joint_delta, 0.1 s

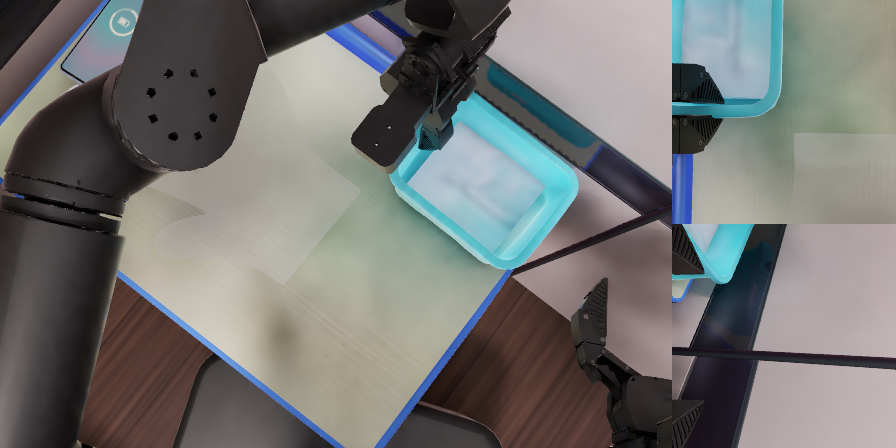R joints 50 -10 -6 -146 -9 16 3, 372 -241 157, 95 12 -27, 14 -99 3, 108. L joints 79 174 58 -50 -18 -66 -39, 470 41 97, -3 -9 -100, 38 92 -10, 10. Camera 189 60 939, 17 5 -98, 30 -95 0

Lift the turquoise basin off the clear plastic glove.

L518496524508483499490490
